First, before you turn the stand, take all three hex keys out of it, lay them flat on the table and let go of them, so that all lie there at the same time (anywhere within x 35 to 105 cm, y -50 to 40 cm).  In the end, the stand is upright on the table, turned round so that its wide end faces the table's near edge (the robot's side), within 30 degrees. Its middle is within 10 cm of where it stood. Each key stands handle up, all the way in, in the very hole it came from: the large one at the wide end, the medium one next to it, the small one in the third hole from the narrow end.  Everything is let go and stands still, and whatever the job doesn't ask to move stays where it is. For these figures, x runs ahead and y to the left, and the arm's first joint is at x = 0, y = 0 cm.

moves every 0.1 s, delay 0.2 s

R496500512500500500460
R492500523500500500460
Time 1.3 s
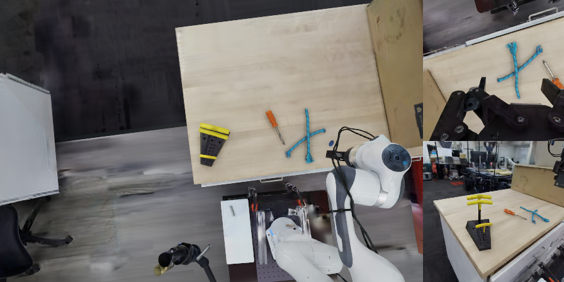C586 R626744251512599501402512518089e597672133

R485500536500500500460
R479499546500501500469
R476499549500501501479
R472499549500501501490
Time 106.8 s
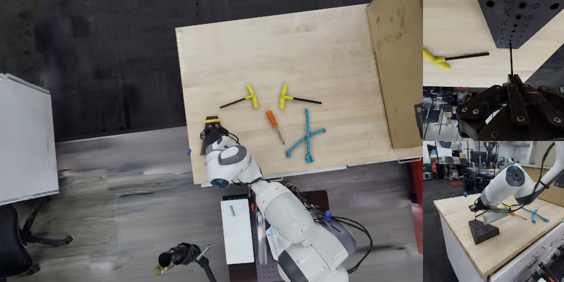C586 R502791291492567573401501489005e574678184

hold
hold
hold
hold
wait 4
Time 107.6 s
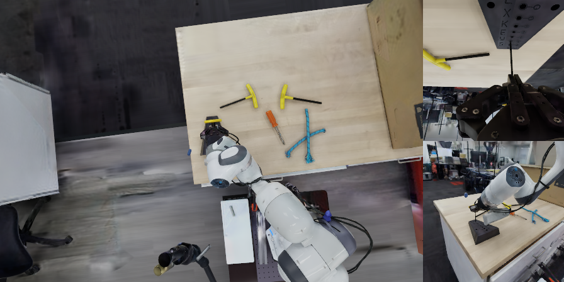C586 R502791291492567574401501489005e574678184

hold
hold
R500503501
R500505501
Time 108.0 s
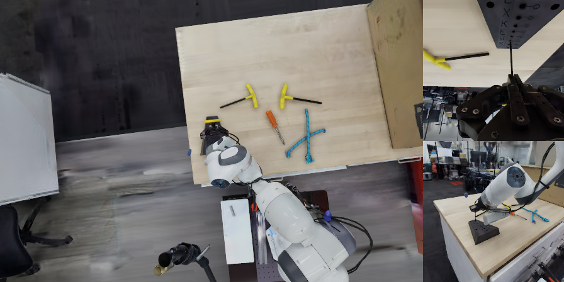C586 R502791291492567574401500489005e574678184

R499507501
R499507501
R499507501
R499508502
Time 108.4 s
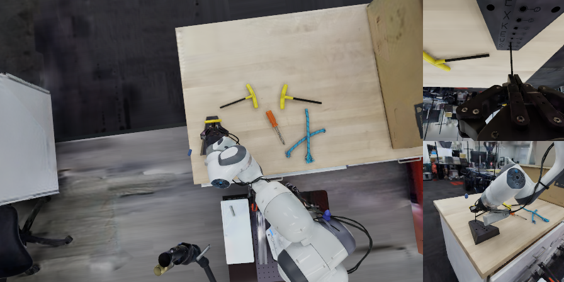C586 R502792291492567574401500489005e573679185

R499508501
R499508501
R499508501
R499508501
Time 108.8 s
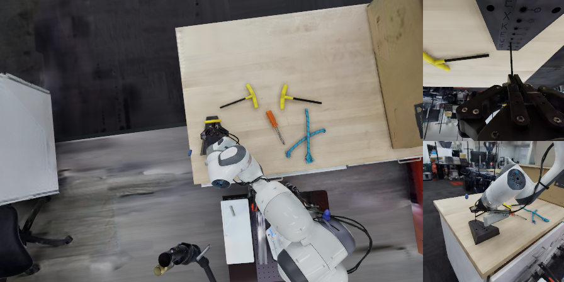C586 R502792291491566574401500488005e573679185

R499508501
R499508501
R499508501
R499508501
R500508500
R499503501
R498494502
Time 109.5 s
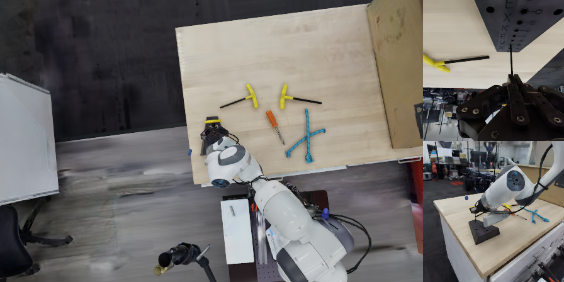C586 R502795291492567574401500489005e573679186

R497489502
R498490502
R499491501
R499492500
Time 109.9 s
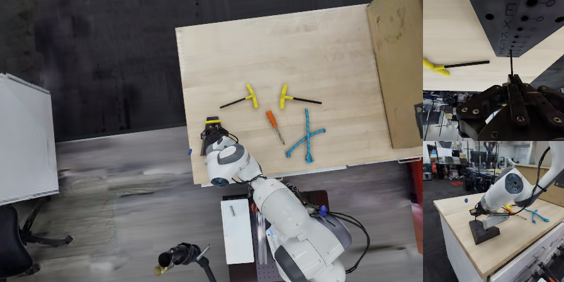C586 R502796291492568573401501489005e572680187

R500494499
R501496498
R502498498
R502500498
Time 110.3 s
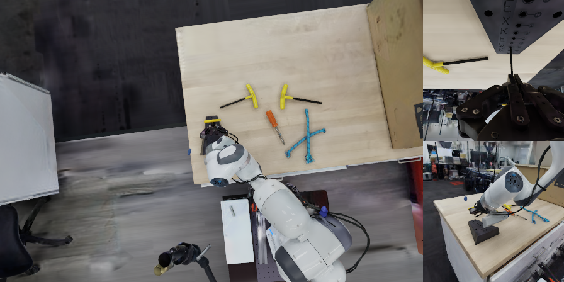C586 R501795292492567574401500489005e572680187

R502501497
R502501497
R503502497
R503501497
R502501498
R502501498
R502501499
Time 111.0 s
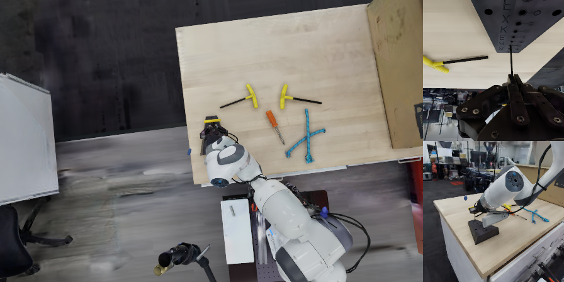C586 R501794292492567574401500489005e572680186

hold
hold
hold
R500503501
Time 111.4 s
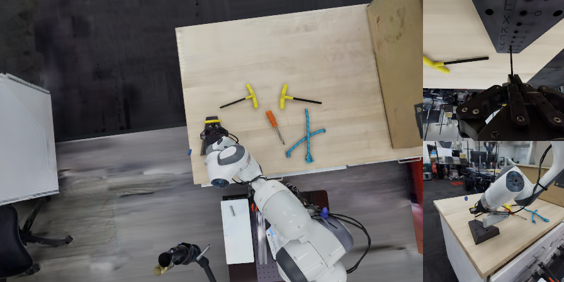C586 R502794291492567574401500489005e572680186

R500506501
R500506501
R500508501
R499509502
R498508502
R498508503
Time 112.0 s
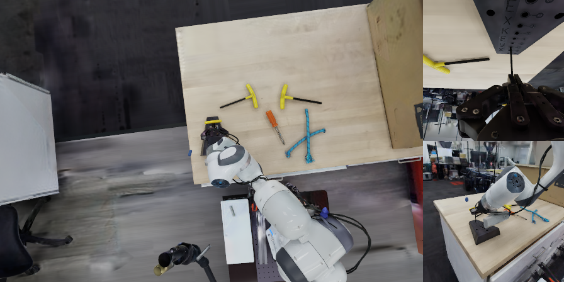C586 R502795291492567574401501488005e572680186

R498507503
R498506503
R497506503
R497506503
R497505503
R497504503
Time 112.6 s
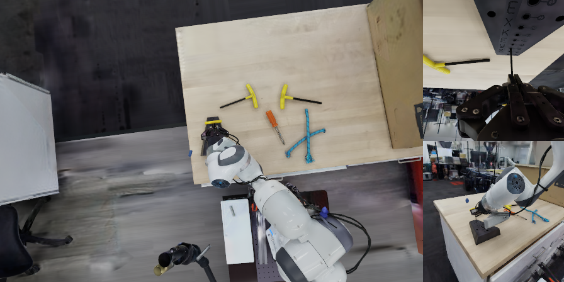C586 R503796290492567574401502488005e572680186

R496501504
R496499504
R496499504
R497500503
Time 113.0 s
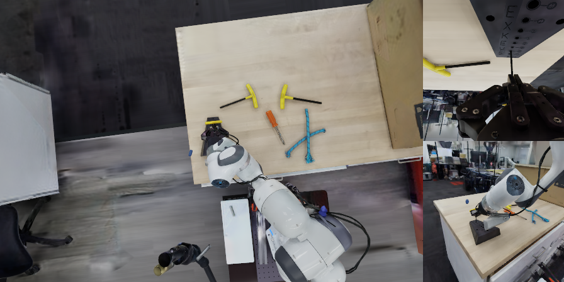C586 R503797290492567574401501489005e572680187

R498500502
hold
hold
hold
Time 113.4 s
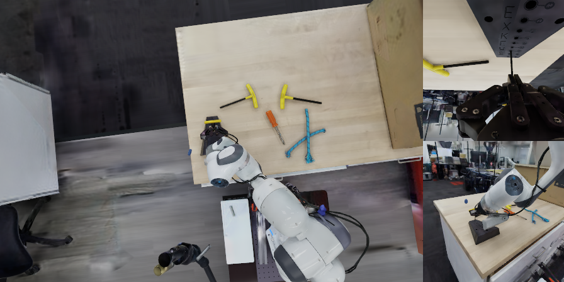C586 R502797291492567574401500489005e571681187

hold
R501499499500500500540
R501499499500500500540
R501500499500500500537
R501500499500500500528
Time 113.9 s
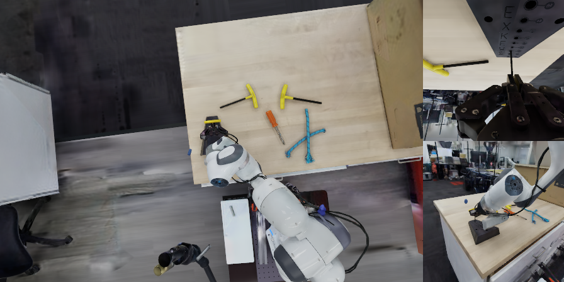C586 R502797291492567574401501489012e571681187

R501500499500500500518
R500500499500500500508
hold
hold
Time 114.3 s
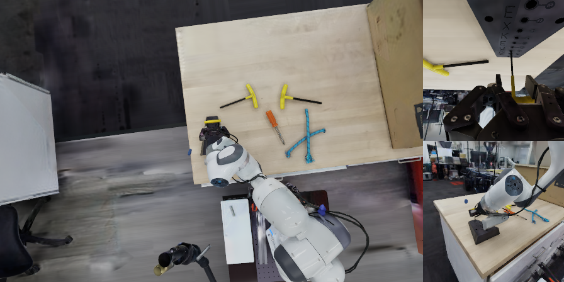C586 R502797291492567574401501489045e571681187

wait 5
R502500488
R503500476
R506493464495505500500
R510484456490510499500
R517472456485514498500
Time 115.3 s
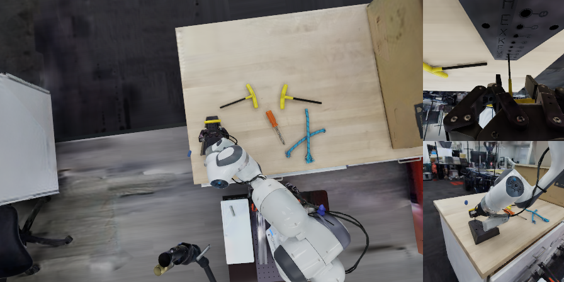C586 R501798289491568573401500489045e572680186

R523465456482515497500
R532462467480515498500
R538463476479515499500
R542468492478514501500
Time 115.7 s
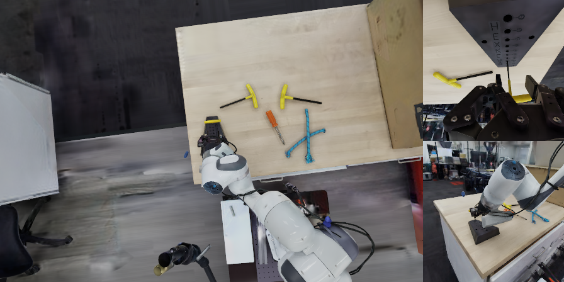C586 R503792279501578563400498504045e576676179

R543473503478514502500
R540480514478514504500
R534484523478514505500
R528488529478514507500
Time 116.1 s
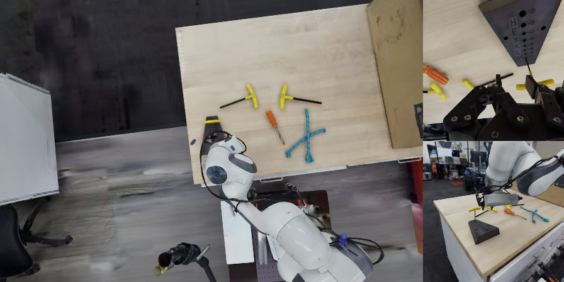C586 R515782277510589544403499523045e581673172

R524492534478514508500
R520497537478514509500
R517501540478514510500
R514504542479514512500
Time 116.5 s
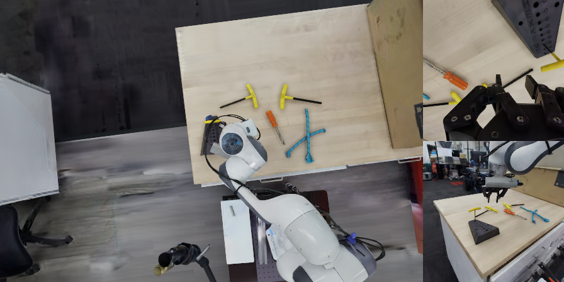C586 R527777285510597524409500541045e583673176

R513506543479514513500
R512508544480513515500
R511509544481513516500
R509511545482513517500
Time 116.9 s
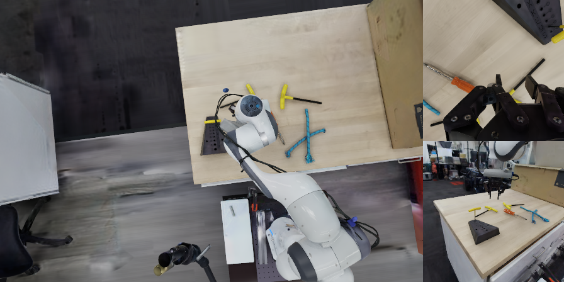C586 R536778296503600503418501557045e581678188

R508512545482513517500
R506515545483513518500
R505518545484513519500
R504523544486514520500
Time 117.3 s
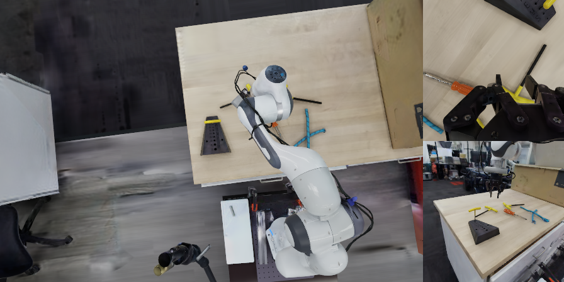C586 R543781307489598486429502571045e583687203

R503526543487514521500
R501530539488514522500
R498530534489514521500
R493522525492510517500
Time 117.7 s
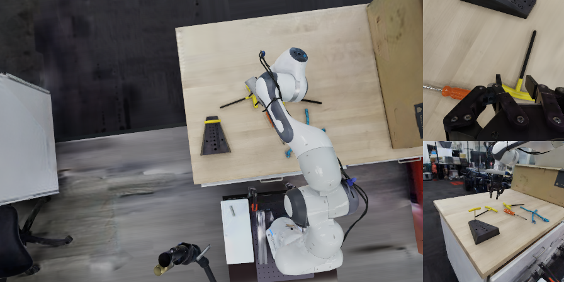C586 R549789318470592476442502581045e587701217

R489519520493510515500
R486515515494509514500
R486513512495508513500
R488511510496507512500
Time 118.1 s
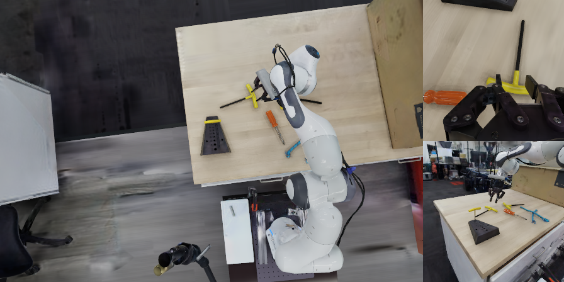C586 R552799325453584473452502588045e592713226

R489506508497505510500
R489504507498505509500
R488503506498505508500
R488503506498505508500
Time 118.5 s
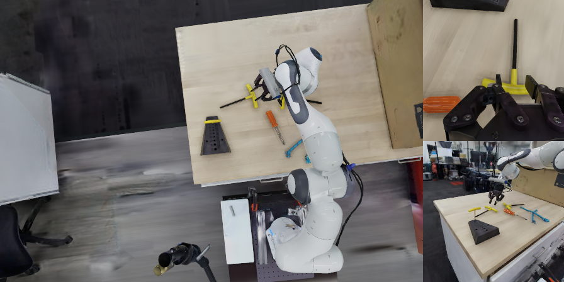C586 R552804326445579473458502591045e595718229

R489504506498505508500
R489505506499505508500
R490506507499505508500
R490504507500504507500
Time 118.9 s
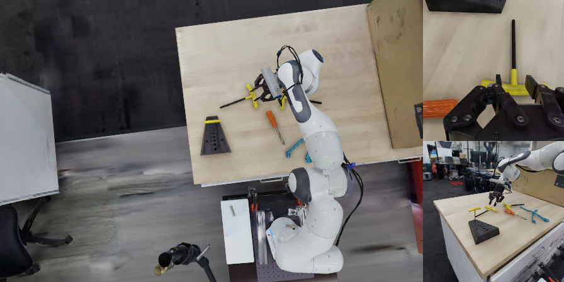C586 R551806326441576473461502592045e596720230

R490501506500503506500
R489499506501502505500
R489497506501502504500
R489497506502502504500
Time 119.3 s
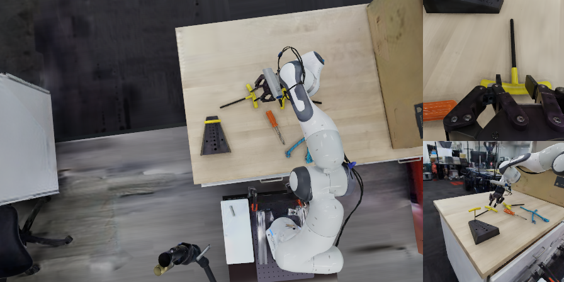C586 R552808326438574473463503593045e598721230

R490497506502502504500
R492498505501501503500
R495500502
R497501501
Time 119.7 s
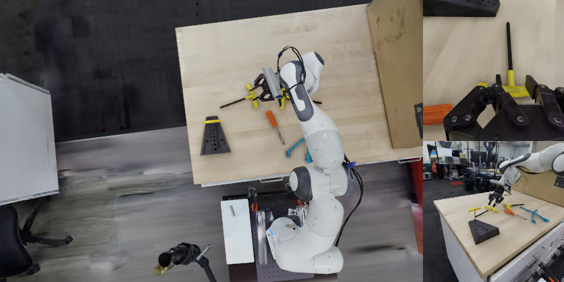C586 R550807328435572475465501594045e598721230

R498501501
R499501501
hold
hold
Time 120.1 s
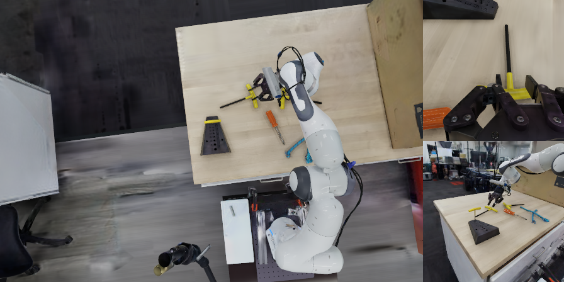C586 R549807328434571475465501594045e598722230

hold
hold
hold
hold
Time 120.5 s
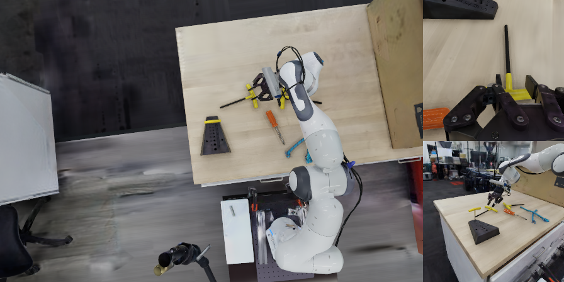C586 R549807328434571475465500594045e597722230

R498507498
R495512497
R493514497
R493514496
R494513496
R496510496
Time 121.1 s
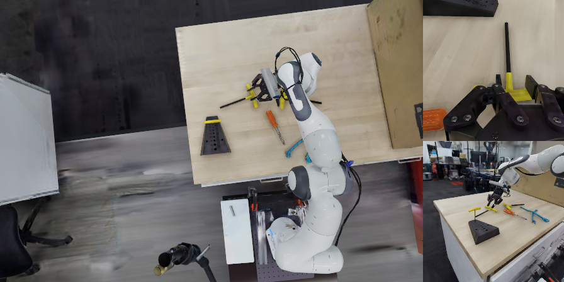C586 R547810328435572475464500593045e597723231

R497509496
R497508495
R497508495
R497507495
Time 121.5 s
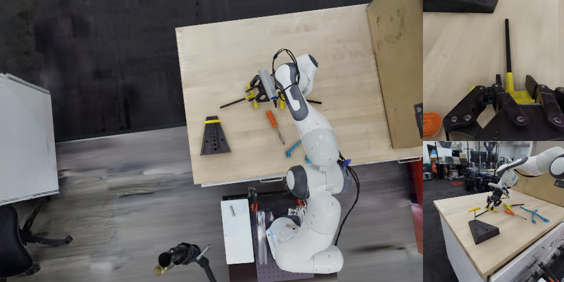C586 R546813328435572475464500593045e596725231

R498506495
R500504495
R501503495
R501502495
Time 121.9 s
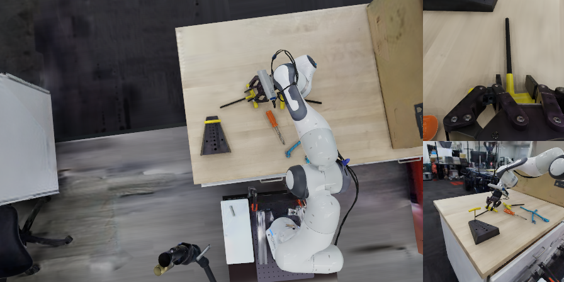C586 R545815328435571475464500593045e595725232

R501502495
R501501496
R502500496
R502500496
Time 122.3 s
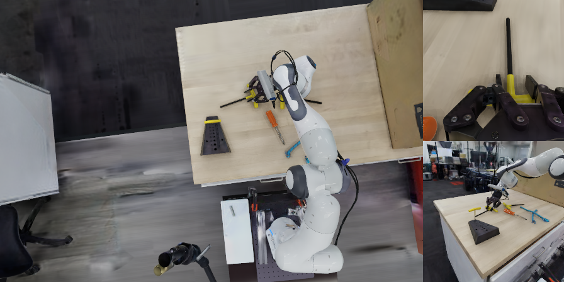C586 R545816327434571475465500594045e595725232

R502500496
R501500496
R501500497
hold
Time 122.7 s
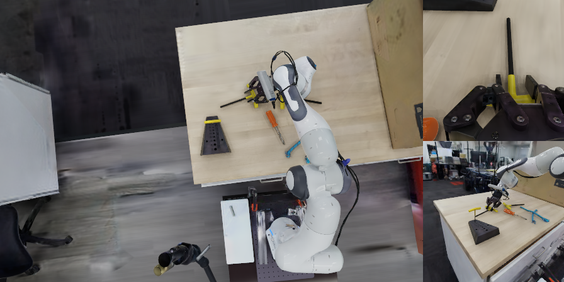C586 R545816327434571475465500594045e595724231

hold
hold
hold
R500500501500500499460
